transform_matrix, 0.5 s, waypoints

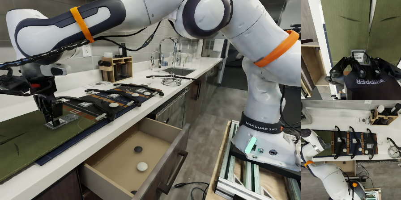R 621 458 242, -1 -1 -100, 100 5 -1, 42. Camera 80 649 523, 50 -78 -37, -83 -55 3
matrix: -0.052 0.999 -0.007 0.621 0.999 0.052 -0.005 0.458 -0.005 -0.007 -1.000 0.242; gripper: 0.042

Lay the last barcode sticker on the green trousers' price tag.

matrix: -0.052 0.999 -0.001 0.620 0.999 0.052 -0.002 0.460 -0.002 -0.001 -1.000 0.240; gripper: 0.032
